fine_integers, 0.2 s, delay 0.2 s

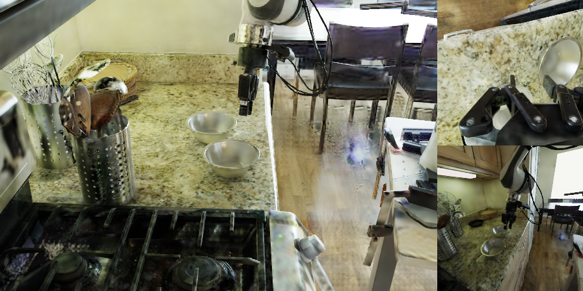R 523 58 101, 1 38 -92, 2 92 38, 50. Camera 310 1142 625, 22 -84 -49, -97 -25 0
52264,5822,10070,332,30701,6113,5049

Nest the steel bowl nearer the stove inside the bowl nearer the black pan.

53161,7199,9716,-42,30615,7110,4992
